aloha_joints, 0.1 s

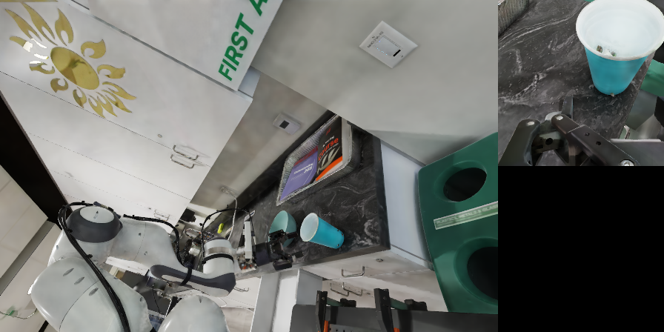R joints 47 23 -1 -140 -62 126 -17, 373 176 297, 40 -64 -66, -88 -47 -8, 83. Camera 67 -538 737, 57 80 -21, 24 -40 -88
[0.822, 0.395, -0.009, -2.443, -1.078, 2.194, -0.294, 0.94]

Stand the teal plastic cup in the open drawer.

[0.779, 0.504, -0.037, -2.404, -1.083, 2.246, -0.328, 0.94]
